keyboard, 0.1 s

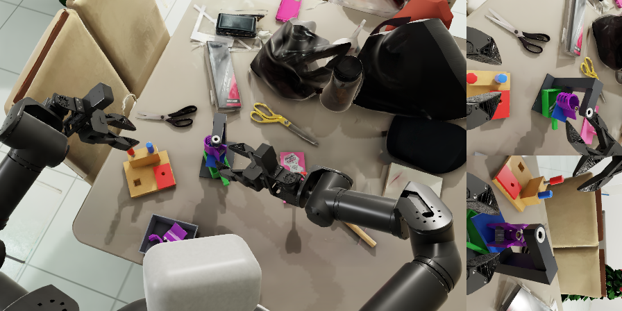R -12 1046 488, -69 42 58, 64 0 77, 55. L -261 980 515, 58 79 20, 32 1 -95, 39. Camera 1164, 1 91 42, 100 -1 0

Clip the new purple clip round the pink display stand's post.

R> a2 f1 w1 x5
